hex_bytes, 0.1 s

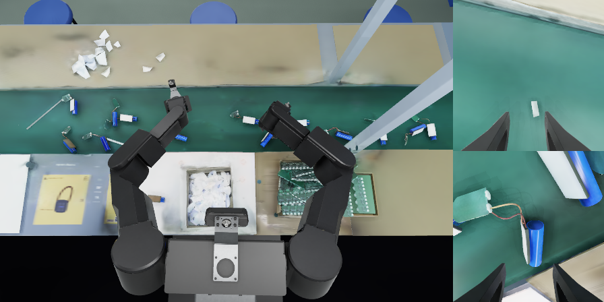R 174 1107 424, -10 99 -11, 78 1 -63, 44. L -209 1128 555, -12 90 41, 96 1 27, 33. Camera 1164, 0 95 30, 100 0 0

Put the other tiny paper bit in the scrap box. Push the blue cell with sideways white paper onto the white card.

7FD80C8428008008008B78077F784380E8077E1AB6
